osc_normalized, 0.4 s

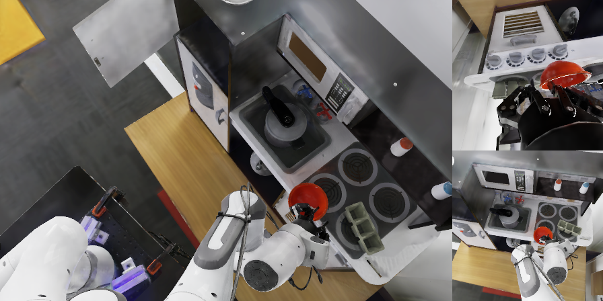R 544 -392 47, 70 -11 -70, 27 95 12, 40. Camera 269 -296 1056, 23 21 -95, 67 -74 0

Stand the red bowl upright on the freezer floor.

[0.000, 0.000, 0.000, 0.000, 0.000, 0.000, 1.00]
